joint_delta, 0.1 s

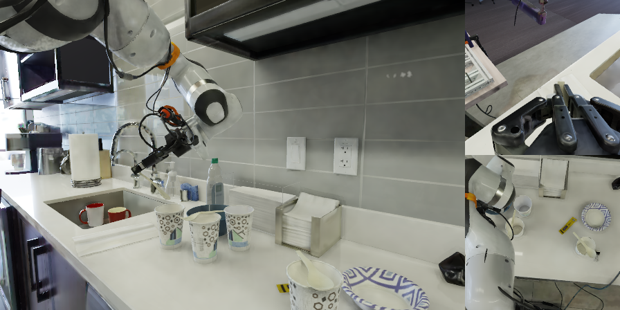R joints 7 23 4 -91 41 75 48, 468 275 234, -65 55 -53, 64 76 1, 9. Camera 106 -423 345, 74 67 -10, 67 -74 -1

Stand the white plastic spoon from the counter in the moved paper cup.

R496507499510500491504491
